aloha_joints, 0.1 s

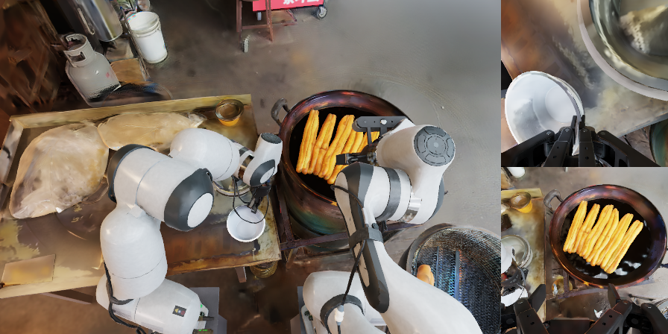R joints -5 -63 -6 -160 0 124 -9, 348 -304 448, 48 1 -88, 0 -100 -2, 90. L joints -19 20 -16 -130 4 130 -99, 356 -6 90, -29 17 -94, 83 -46 -33, 7. Camera -95 -13 1162, 52 2 -86, -1 -100 -2
[-0.328, 0.350, -0.277, -2.277, 0.075, 2.267, -1.736, 0.08, -0.092, -1.107, -0.103, -2.789, 0.002, 2.160, -0.163, 1.00]

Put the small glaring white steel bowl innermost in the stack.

[-0.319, 0.251, -0.290, -2.173, 0.103, 2.065, -1.548, 0.00, -0.092, -1.107, -0.103, -2.789, 0.002, 2.160, -0.163, 1.00]
